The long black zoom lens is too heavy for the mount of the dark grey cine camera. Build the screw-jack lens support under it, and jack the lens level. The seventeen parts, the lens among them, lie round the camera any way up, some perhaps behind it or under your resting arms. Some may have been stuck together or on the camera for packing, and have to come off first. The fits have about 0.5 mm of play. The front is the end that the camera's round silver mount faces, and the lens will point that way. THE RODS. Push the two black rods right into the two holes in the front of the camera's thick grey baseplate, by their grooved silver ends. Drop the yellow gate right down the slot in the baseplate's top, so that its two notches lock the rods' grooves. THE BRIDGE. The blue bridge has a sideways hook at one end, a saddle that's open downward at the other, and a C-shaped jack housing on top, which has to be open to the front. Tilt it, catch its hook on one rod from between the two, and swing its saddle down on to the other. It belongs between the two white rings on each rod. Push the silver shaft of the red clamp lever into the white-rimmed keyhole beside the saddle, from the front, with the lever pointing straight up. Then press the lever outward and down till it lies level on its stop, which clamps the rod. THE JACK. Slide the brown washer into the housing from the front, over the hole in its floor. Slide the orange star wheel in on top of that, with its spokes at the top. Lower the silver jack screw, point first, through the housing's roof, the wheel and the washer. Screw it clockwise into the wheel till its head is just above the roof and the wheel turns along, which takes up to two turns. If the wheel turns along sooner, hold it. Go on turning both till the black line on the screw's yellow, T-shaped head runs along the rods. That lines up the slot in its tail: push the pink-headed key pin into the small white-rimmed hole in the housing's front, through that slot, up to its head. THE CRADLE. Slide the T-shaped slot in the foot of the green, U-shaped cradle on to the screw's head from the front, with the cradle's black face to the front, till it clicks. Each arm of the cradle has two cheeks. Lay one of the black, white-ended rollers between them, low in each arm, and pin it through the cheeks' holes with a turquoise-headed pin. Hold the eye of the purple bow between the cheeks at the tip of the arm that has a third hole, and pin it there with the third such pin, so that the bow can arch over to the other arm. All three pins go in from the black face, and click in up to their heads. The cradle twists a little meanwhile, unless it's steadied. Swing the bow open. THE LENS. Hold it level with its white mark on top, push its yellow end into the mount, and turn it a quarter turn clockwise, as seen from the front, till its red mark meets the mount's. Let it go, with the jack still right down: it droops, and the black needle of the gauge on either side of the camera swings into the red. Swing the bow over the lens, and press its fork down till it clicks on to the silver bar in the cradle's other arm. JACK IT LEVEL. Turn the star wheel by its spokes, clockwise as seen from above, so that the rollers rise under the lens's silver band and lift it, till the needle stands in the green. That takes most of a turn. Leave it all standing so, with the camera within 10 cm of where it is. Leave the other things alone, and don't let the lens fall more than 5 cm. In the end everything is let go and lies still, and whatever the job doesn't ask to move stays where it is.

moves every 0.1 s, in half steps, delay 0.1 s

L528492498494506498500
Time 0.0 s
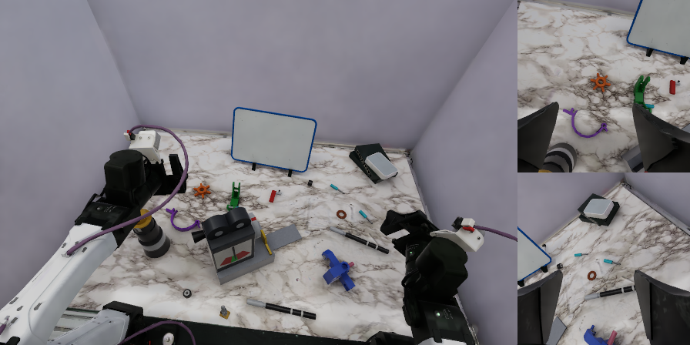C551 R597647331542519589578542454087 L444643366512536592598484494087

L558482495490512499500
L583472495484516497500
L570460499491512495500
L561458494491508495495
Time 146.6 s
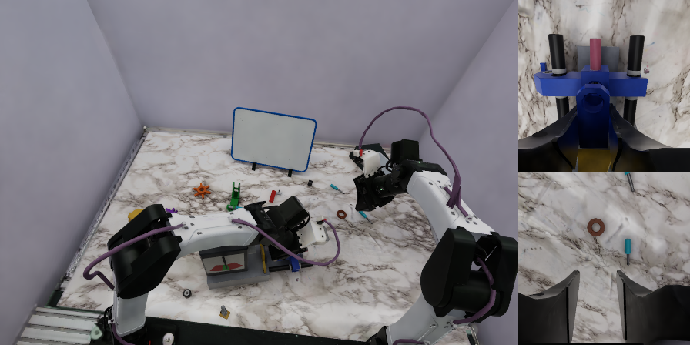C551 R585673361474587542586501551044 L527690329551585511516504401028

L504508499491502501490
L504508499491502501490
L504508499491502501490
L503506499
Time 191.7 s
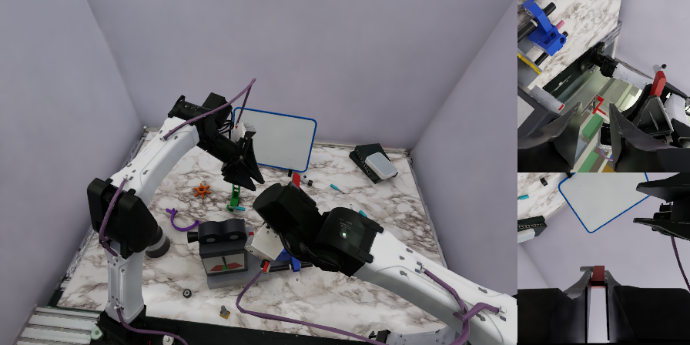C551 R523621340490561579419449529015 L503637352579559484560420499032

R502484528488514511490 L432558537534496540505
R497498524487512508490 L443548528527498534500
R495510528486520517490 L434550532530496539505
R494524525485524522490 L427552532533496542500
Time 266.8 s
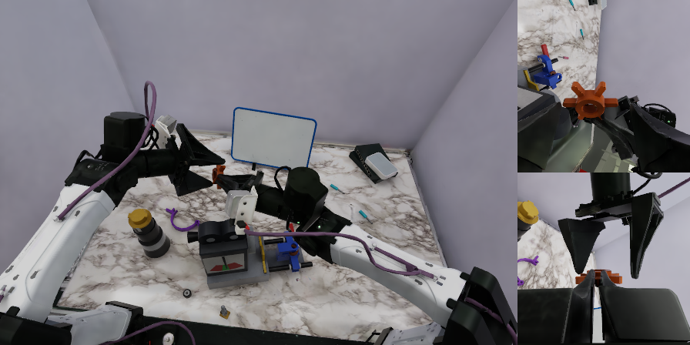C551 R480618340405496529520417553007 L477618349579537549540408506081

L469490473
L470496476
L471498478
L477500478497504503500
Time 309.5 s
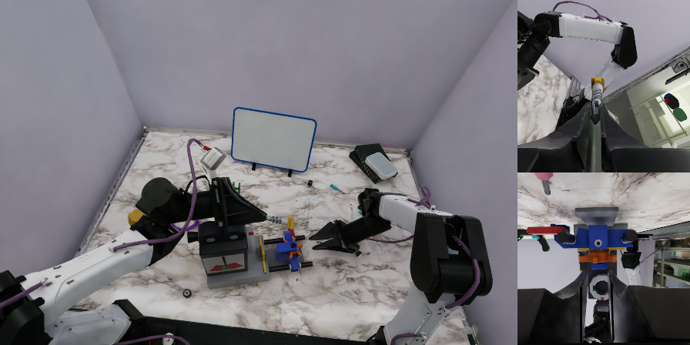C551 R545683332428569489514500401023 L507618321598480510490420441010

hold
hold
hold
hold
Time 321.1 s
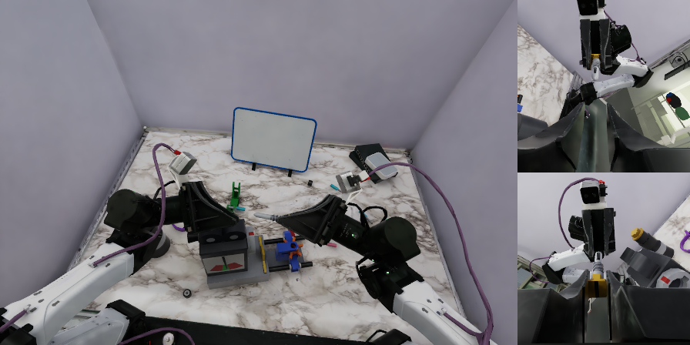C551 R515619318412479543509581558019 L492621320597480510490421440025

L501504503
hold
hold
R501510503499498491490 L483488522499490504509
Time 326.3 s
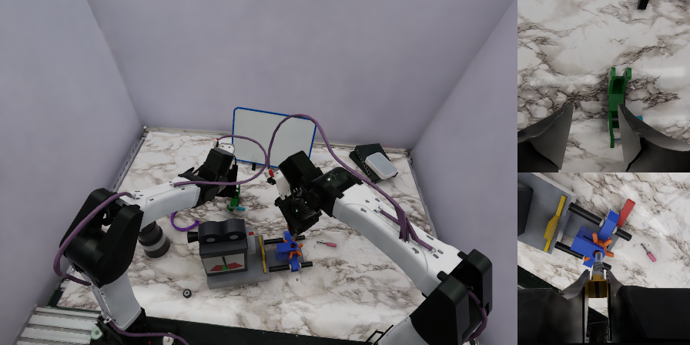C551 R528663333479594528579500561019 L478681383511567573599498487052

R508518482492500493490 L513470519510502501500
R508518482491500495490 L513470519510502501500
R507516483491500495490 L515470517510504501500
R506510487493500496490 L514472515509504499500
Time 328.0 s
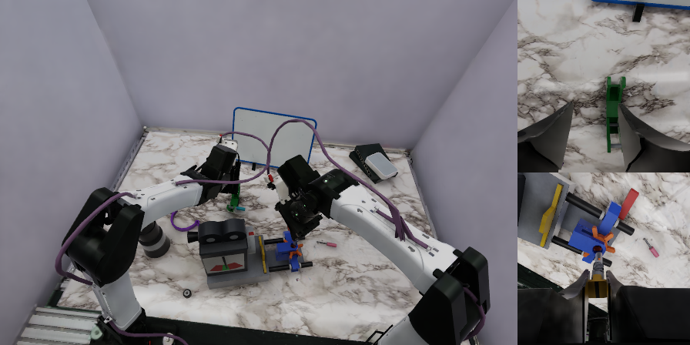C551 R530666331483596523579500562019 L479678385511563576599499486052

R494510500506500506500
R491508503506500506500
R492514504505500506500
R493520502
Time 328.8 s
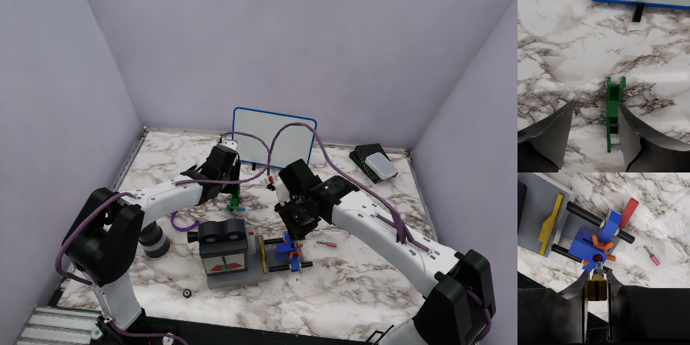C551 R528668332479594528579499562019 L479678385511563576599499486052

hold
R501494496501500503490
R501486496505500506490
R502486494512500510490
R502484494516500516490
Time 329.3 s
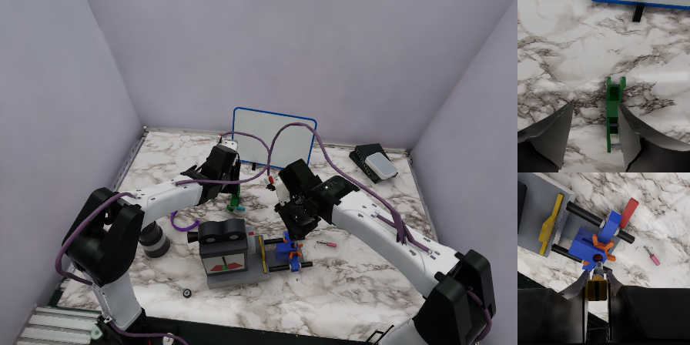C551 R528668332478593529579499562019 L479678385511563576599499486052

R500482494523500520490
R496482499524500522490
R489484507521500519490
R484480516518502516490
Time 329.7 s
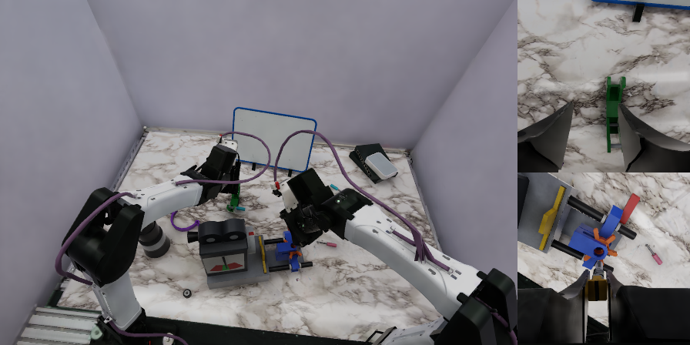C551 R531669328474590534579500562019 L479678385511563576599499486052

R480474525517502514490
R482476524515502513490
R485478521513502511490
R485478521513502511490
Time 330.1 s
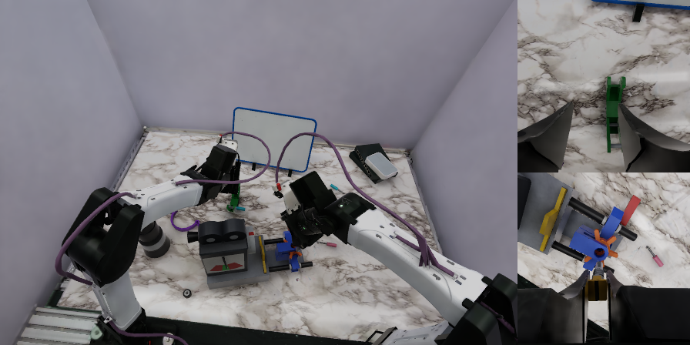C551 R530668329472589535579500562019 L479678385511563576599499486052

R486478519512500510490
R486480519512500510490
R489484515508500509490
R493492508
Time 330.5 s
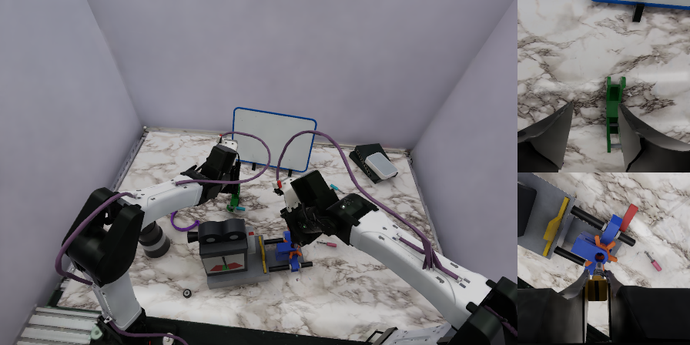C551 R528666332468586541579500562019 L479678385511563576599499486052

hold
R504504493
R505504491
R504504493
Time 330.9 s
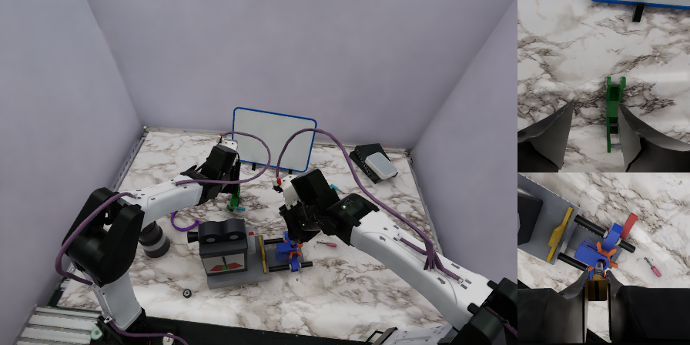C551 R527665332467585541578501562019 L479678385511563576599499486052

R506504494
R506504494
R506502494
R503502497
hold
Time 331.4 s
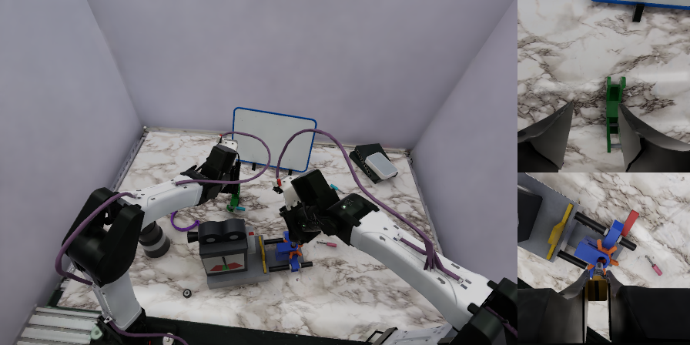C551 R528666331468586539578501562019 L479678385511563576599499486052

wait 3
R499498504
hold
R499498504
R499498504502502501490
R500500506
R500500506503502499490
R502500507504504499490
R501504509
R500508508
R500514506
R500520506
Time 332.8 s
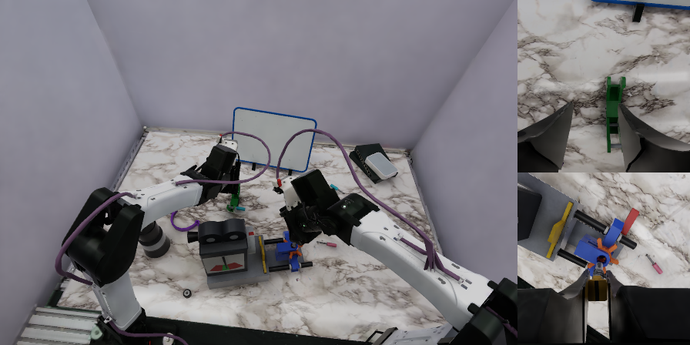C551 R528665331468586540578501562019 L479678385511563576599499486052

R500520506
R503522503
R504520501
R504520501
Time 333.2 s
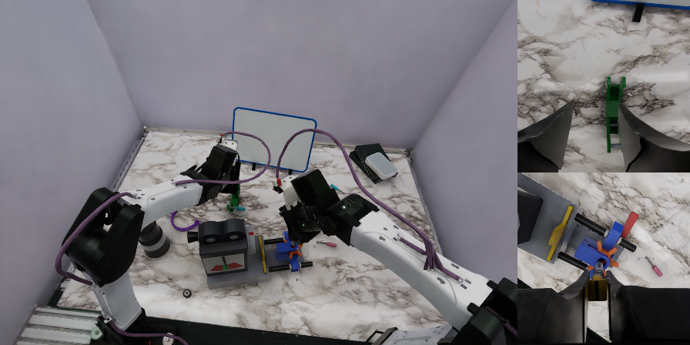C551 R527666332467585541578501562019 L479678385511563576599499486052

R504520501
R504520499
R506518500
R504510501
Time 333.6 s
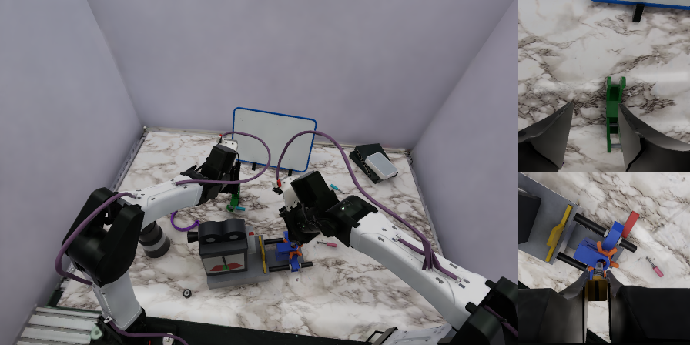C551 R528668331468586540579501561019 L479678385511563576599499486052

R501502504
hold
hold
hold
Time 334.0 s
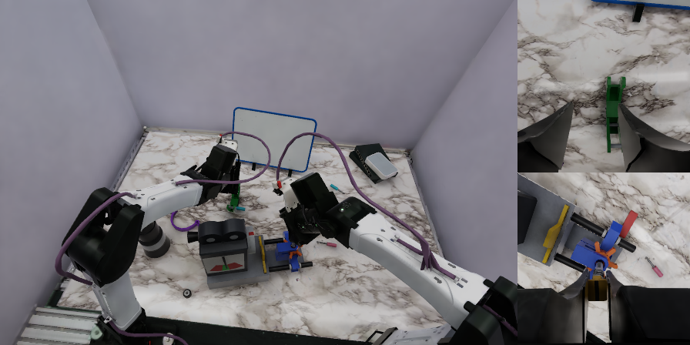C551 R528668332468585541579500561019 L479678385511563576599499486052

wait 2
R501506498
R501512498
R501518498
R501522498
R500522500
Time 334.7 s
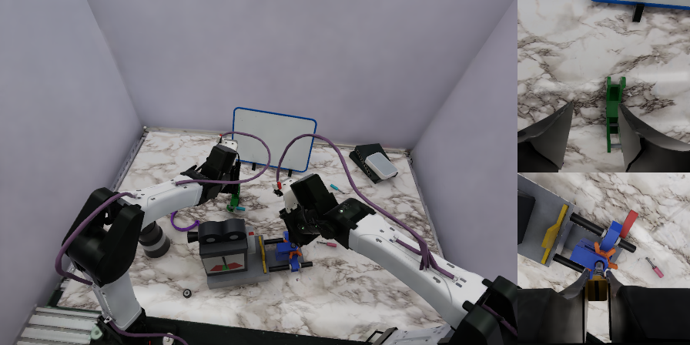C551 R528670332468586541579500561019 L479678385511563576599499486052

R500520500501498503490
R497522501
R498522499
R497518501
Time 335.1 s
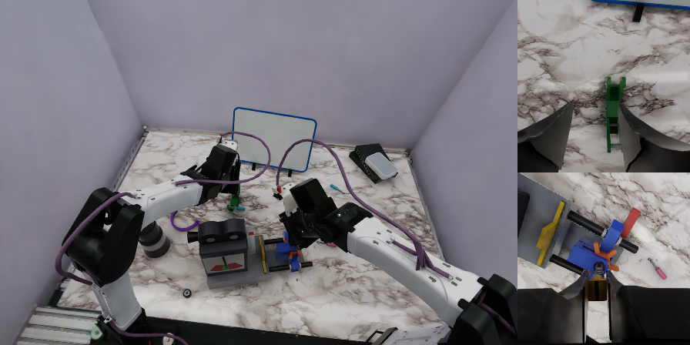C551 R528673331468585541579500561019 L479678385511563576599499486052

R497518501
R498520499
R498522499
R498522499
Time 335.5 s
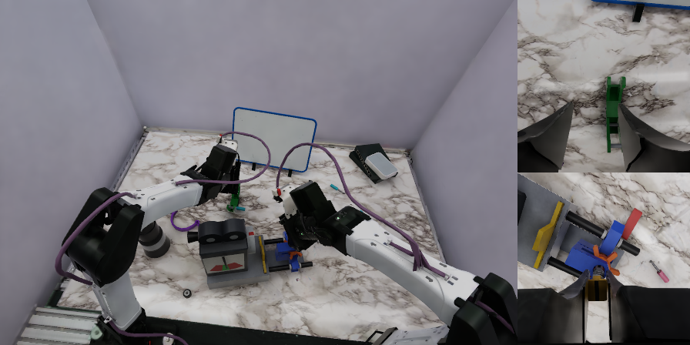C551 R528676331468585542579500561019 L479678385511563576599499486052

R498522499
R498524499
R500520500
R498516499
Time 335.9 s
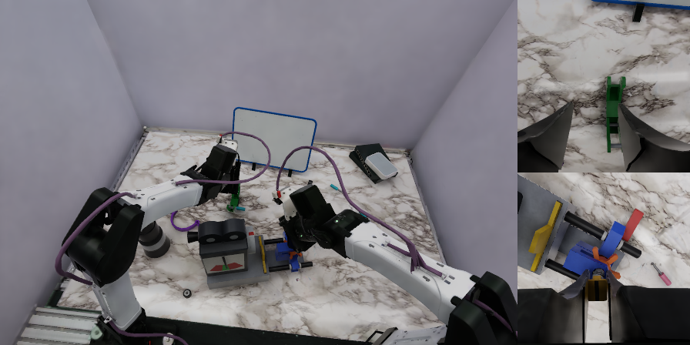C551 R528678332468584543579500561019 L479678385511564576599499486052

R501510498
R501508498
R501506498
R501506498
R501506498
R501506498
R501504498
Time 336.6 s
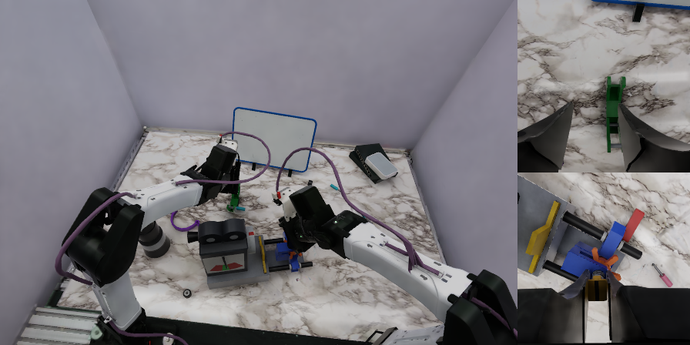C551 R528679332468585542579500561019 L479678385511564576599499486052

hold
hold
hold
R501500498500496500522
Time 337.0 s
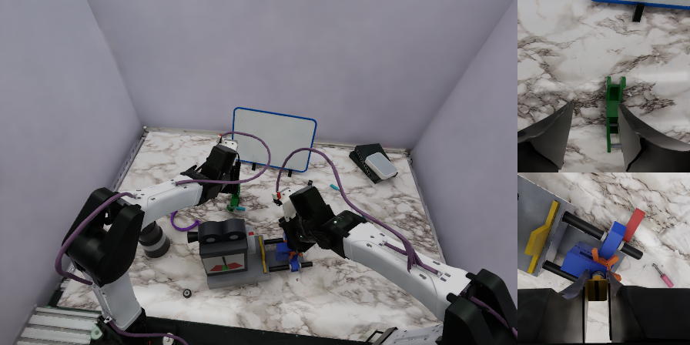C551 R528679332467585542579500561019 L479678385511564576599499486052

R501500498500498500522
R501500498500498500519
hold
hold
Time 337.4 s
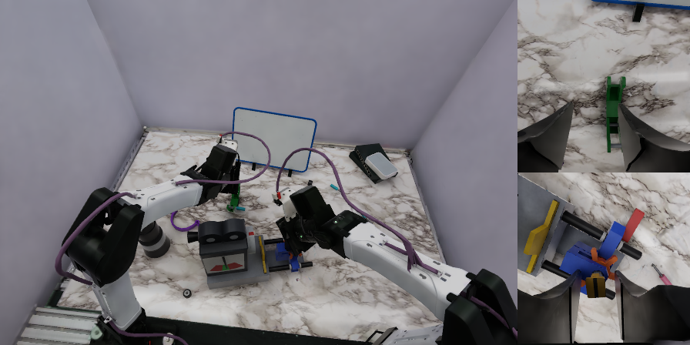C551 R528679332467585542579500561040 L479678385511564576599499486052

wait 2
R501498496490500493500
R502496494479500485500
R502492492470500476500
R505488491465500472500
R511486485461500469500
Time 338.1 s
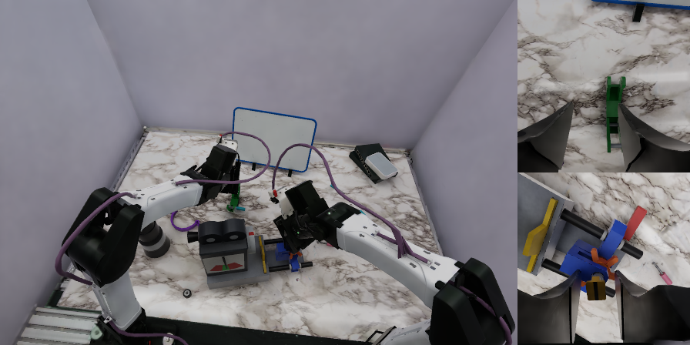C551 R527679333473590533579501562040 L479678385511564576599499486052

R518488476460500467500
R522490471458500466500
R523490467457500463500
R523488465457500463500
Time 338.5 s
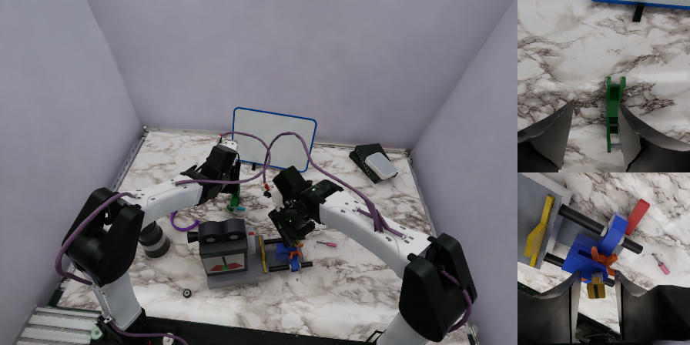C551 R528678333484597517579502561040 L479678385511564576599499486052

R523484467458500462500
R523484467468500469500
R522486469478500476500
R522486469486500483500
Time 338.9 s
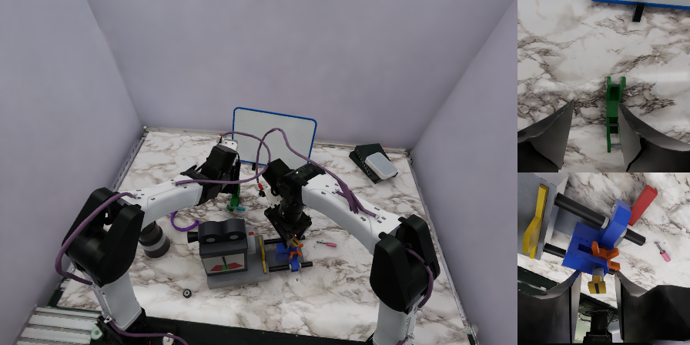C551 R528678332495600502579503562040 L479678385511564576599499486052

R517484478492502487500
R512484487495502490500
R509486490497502491500
R507488492498500493500
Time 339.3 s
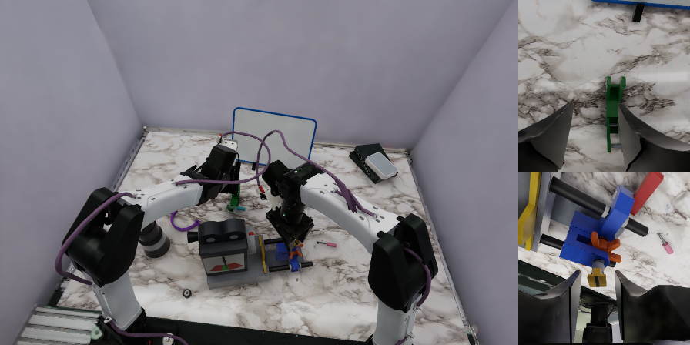C551 R530677330498600499579502562040 L479678385511564576599499486052

R504496493498500493500
R504500495
hold
hold
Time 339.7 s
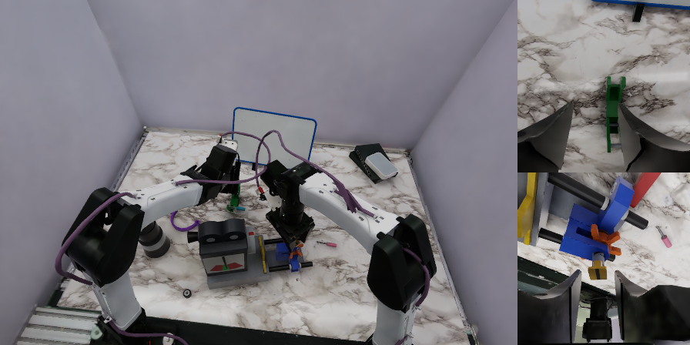C551 R530676329501600498579500562040 L479678385511564576599499486052

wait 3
R498504499501496503500
R499510497501494503500
R499510497501494503500
R499510496499494502500
R499510496499494502474
R500508494499494502474
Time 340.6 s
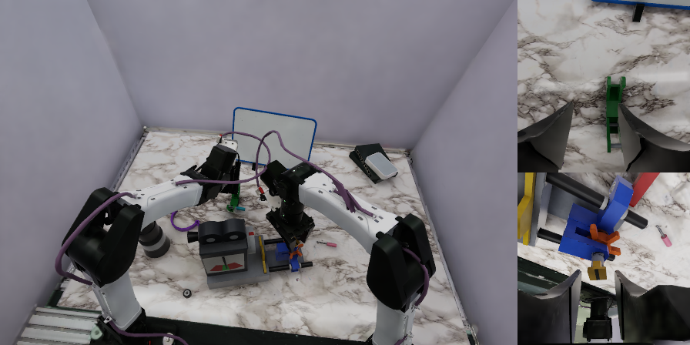C551 R530676329501600498579500562033 L479678385511563576599499486052

R500508494499494502480
R499508496499494502494
R499508496499494502494
R499508496499496502494
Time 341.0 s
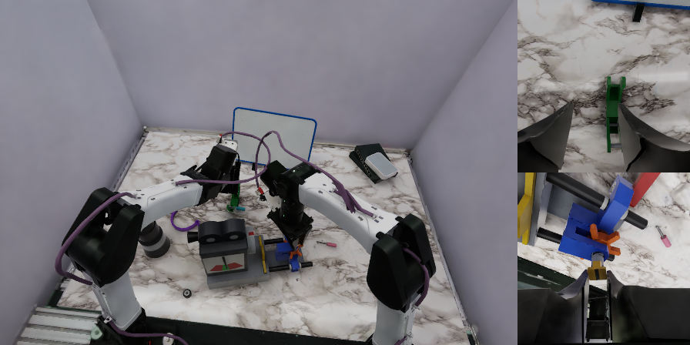C551 R530676329501600498578500563020 L479678385511563576599499486052

R499508496499516502504
R499510496499536502500
R499510496499570502500
R501510496499598502500
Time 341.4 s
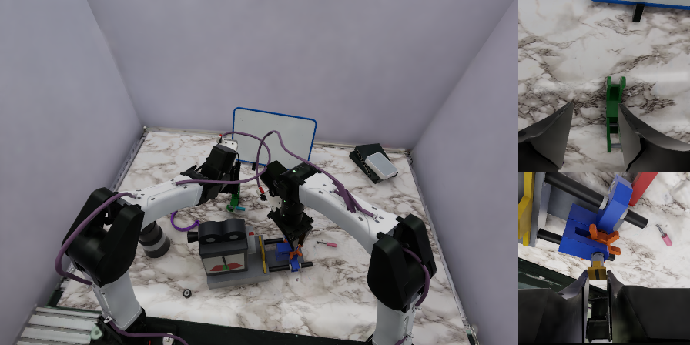C551 R530676329502600499583499556020 L479678385511563576599499486052

R497510495497616501500
R497512495497628503500
R497512495497632503500
R498512493497634503500
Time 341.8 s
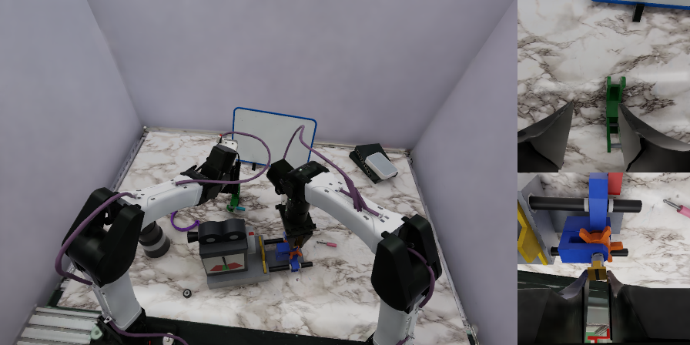C551 R530677329501600500600499507020 L479678385511563576599499486052

R496512492495634503500
R496512492495634503500
R498512493494634500500
R499512496494636500500
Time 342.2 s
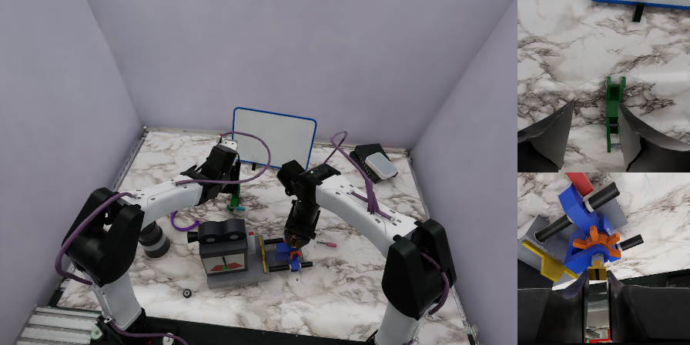C551 R529677329500600501586501449020 L479678385511563576599499486052

R501512496494636500500
R501510496494636500500
R501510496494620500500
R501510496494606500500
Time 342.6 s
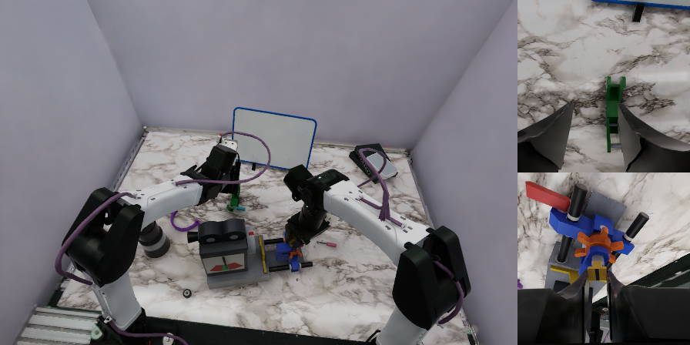C551 R529677329500600500543501410020 L479678385511563576599499486052

R501510496496572501521
R502510494496546501521
R502506494498526499517
R500498500499514502500
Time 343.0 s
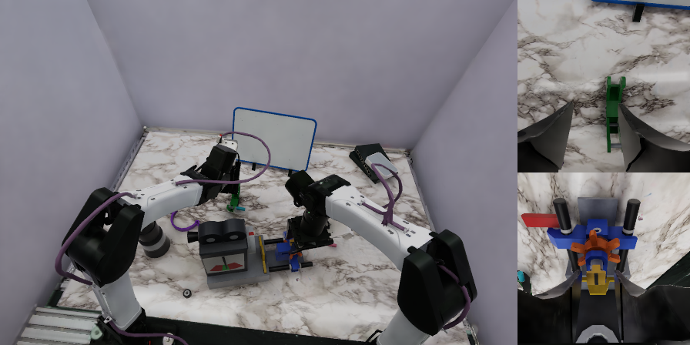C551 R529679329500600499516499401040 L479678385511563576599499486052

R501496498499510502500
R501496498499506502500
R501496496
R501496496499478502500
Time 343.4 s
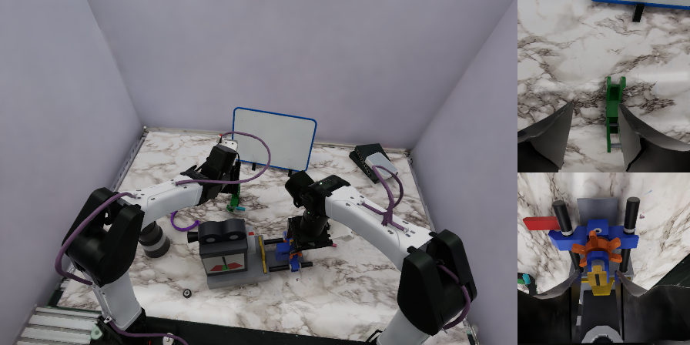C551 R529679330500600499513499401040 L479678385511563576599499486052

R501496496500452500500
R501494498502408501500
R502494501502376501500
R500496506502352501500
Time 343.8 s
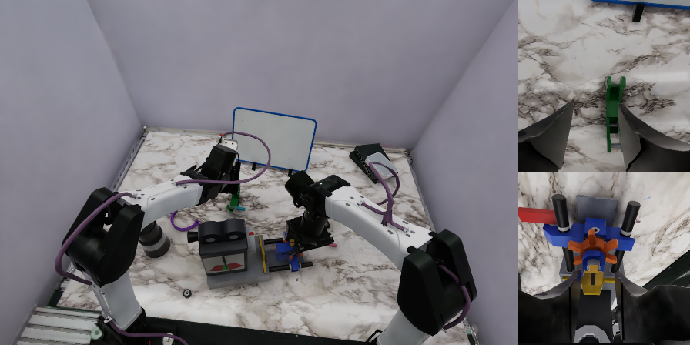C551 R529679328499600500540500408040 L479678385511563576599499486052

R503500505501338498500
R506504500497332497500
R509502497497328495500
R508500496497346497500
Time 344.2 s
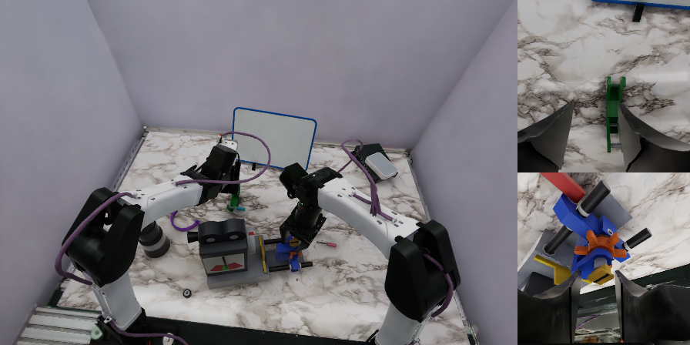C551 R529679329499600500590501457040 L479678385511563576599499486052

R508500496497366497500
R509498499497408497500
R508498502499442497500
R505500504499468497500
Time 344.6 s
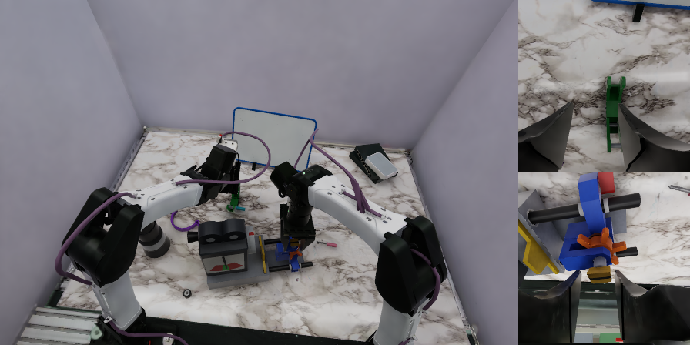C551 R530679328499600499600501506040 L479678385511563576599499486052

R503500505498480499500
R500500506498486499500
R500500506498490499500
R498500506498494499500
